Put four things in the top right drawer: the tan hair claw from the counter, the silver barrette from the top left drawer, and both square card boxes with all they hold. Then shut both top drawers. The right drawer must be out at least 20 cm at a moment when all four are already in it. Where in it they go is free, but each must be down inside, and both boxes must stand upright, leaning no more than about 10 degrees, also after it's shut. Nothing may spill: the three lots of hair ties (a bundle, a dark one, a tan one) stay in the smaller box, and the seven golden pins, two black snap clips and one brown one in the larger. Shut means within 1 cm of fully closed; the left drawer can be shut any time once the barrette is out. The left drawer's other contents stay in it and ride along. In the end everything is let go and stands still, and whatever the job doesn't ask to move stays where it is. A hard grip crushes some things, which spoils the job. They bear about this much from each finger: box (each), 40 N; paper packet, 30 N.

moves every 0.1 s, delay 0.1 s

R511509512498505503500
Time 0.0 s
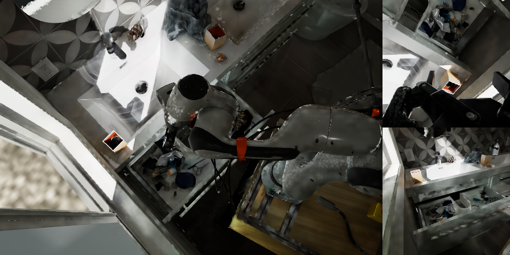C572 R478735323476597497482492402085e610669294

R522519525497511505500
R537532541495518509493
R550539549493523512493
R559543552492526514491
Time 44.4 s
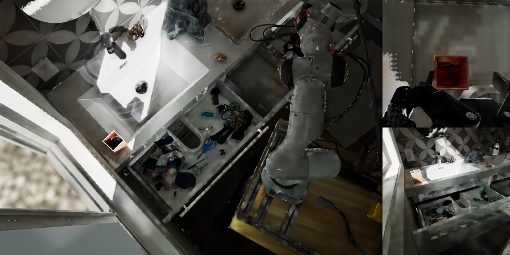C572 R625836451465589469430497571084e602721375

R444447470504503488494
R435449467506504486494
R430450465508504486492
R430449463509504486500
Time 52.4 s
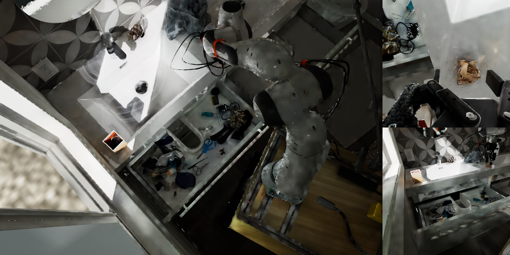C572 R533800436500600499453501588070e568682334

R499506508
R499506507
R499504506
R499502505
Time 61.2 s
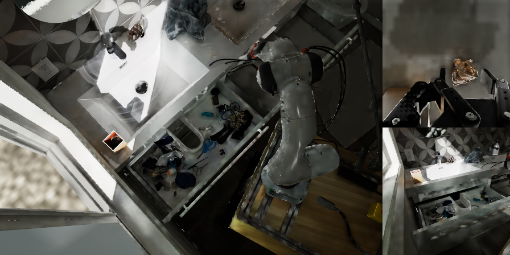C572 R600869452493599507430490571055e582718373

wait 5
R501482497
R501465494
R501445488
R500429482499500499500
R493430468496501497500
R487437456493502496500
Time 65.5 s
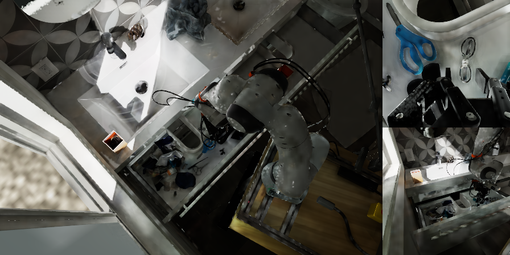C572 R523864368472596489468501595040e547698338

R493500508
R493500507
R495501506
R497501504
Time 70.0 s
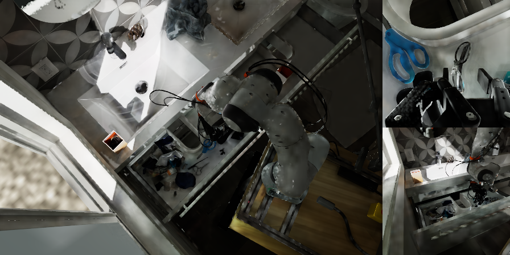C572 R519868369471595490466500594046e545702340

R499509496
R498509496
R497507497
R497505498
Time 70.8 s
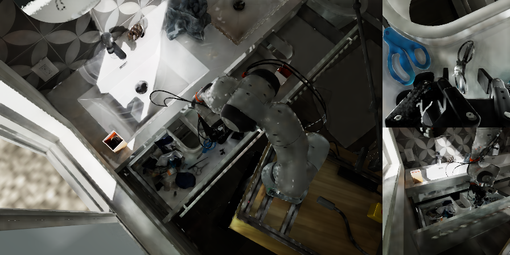C572 R519871368472595489466501594046e543704340

R499501498
hold
hold
hold
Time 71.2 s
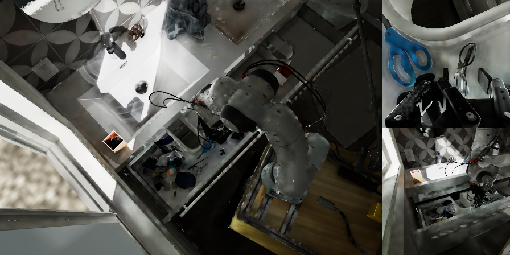C572 R518871368472595489465500594046e543704340

hold
hold
hold
hold
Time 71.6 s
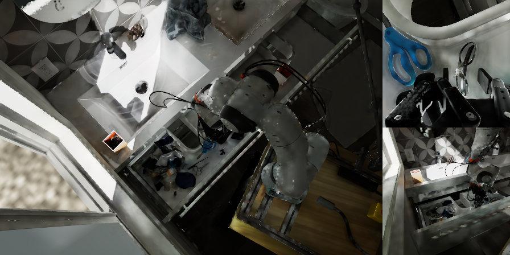C572 R519871368472595489465500594046e543704340

hold
hold
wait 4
R500499500500501500460
R500499500500501500460
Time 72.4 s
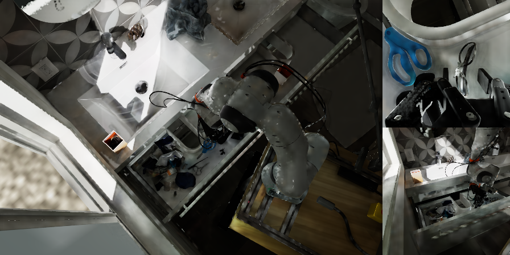C572 R519871368472595489465500594045e543704340

R500499500500500500460
R500499500500500500467
R500500499500500500471
R500500499500500500471
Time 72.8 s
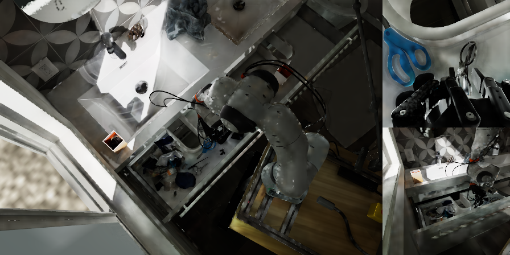C572 R519871368472595489465500594029e543704340

R500500499500500500471
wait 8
R504489501
R507479502
R510468503
R513458504
R510462503
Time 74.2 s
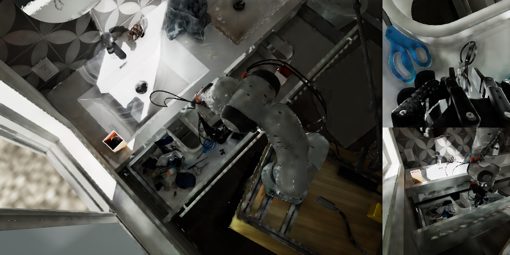C572 R520869369472595490465500594029e544702339

R507471500
R505480498
R504488497
R504491498
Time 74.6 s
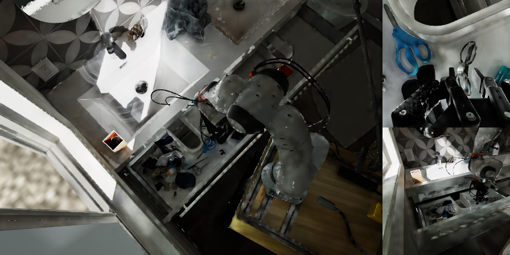C572 R521862370471595490465499593029e548697337

R503492499
R501492500
R500493501
R500495501
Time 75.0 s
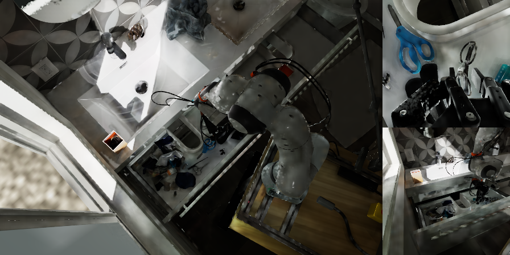C572 R522861369472595489465500594029e549696336

R500498501
hold
R500502500
R499502499
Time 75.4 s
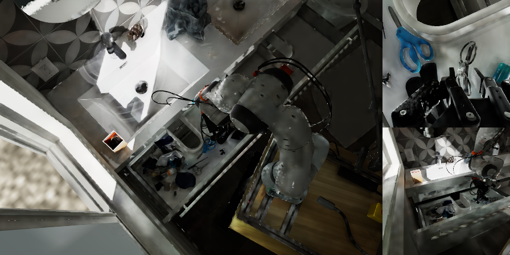C572 R522860369471595489465500594029e550695336

R499502499
R499502499
R499502499
R499502499
R499502500
R499502500
R500502500
R500502500
R500502500
R500502501
R500502501
R500502501
R500502501
hold
R499501502
R499500502
R499500502
hold
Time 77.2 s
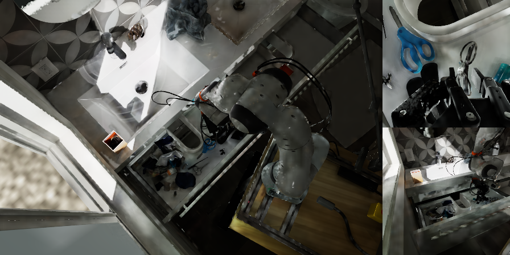C572 R522860369472595489465500594029e549695336

hold
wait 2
R510485504501500498490
R519470507501501496490
R530456511502502494490
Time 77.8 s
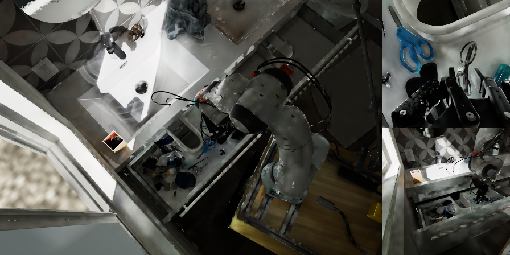C572 R523860370473596489465501594029e550694336

R537444512503503494490
R545440516503503495490
R551442518503503496490
R559453525502503497490
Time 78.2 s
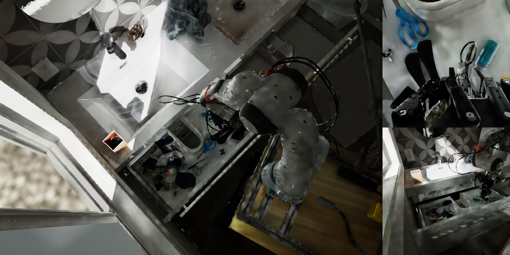C572 R533849378479597492465501594029e558687333

R564465530500503499490
R566477536499503500490
R568486542498502501490
R567491546
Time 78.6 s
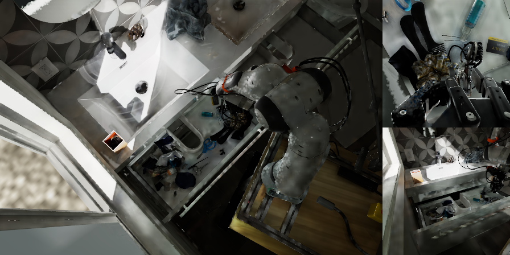C572 R553841390483598494468500595029e568681332

R565494551
R565497555
R565500557
R561506554
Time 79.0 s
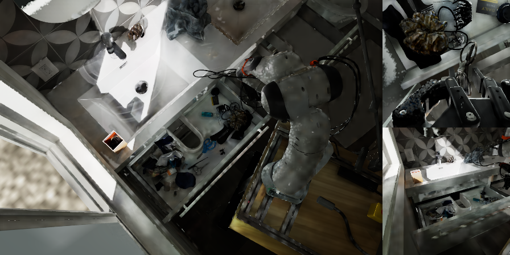C572 R574838405481598494469500595029e574682339

R558511551
R549522542
R542532535
R530540525
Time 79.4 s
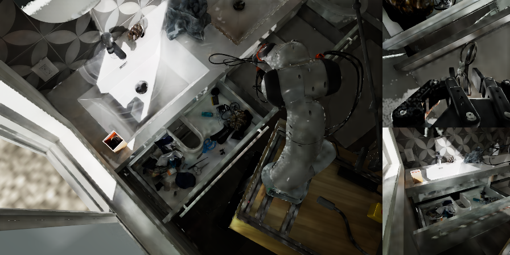C572 R592840418481598494470500595029e577689349

R519545519
R509544513
R504542510
R502536509
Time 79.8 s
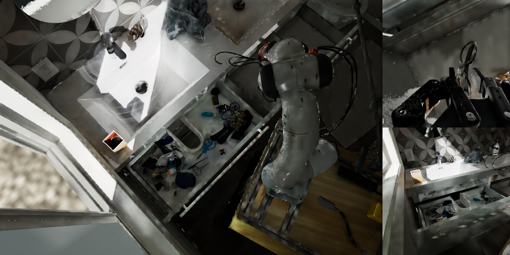C572 R600854422482598491468502595029e578700360

R502532509
R503527509
R503524509503500501490
R502521508503500500490
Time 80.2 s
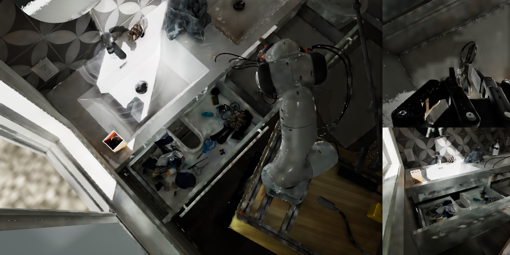C572 R602863422481598490468503595029e578707365

R502519508503500500490
R501517507503500500490
R500515507503500500490
R500514506503500500490
